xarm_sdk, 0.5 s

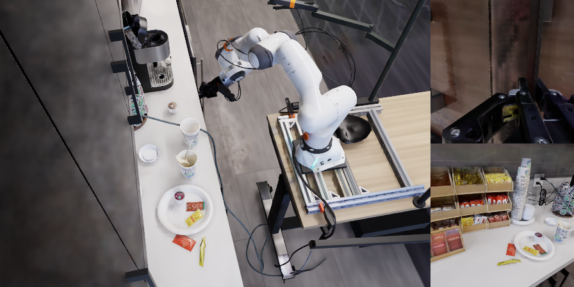R 433 -543 -122, 82 4 -57, 57 2 82, 14. Camera 563 839 1484, -9 -55 -83, -99 16 0
arm.set_servo_cartesian([432.6, -543.5, -122.1, 124.9, -0.4, 92.5])
arm.set_gripper_position(139)

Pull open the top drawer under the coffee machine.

arm.set_servo_cartesian([319.3, -550.1, -120.9, 124.7, 0.2, 92.5])
arm.set_gripper_position(3)
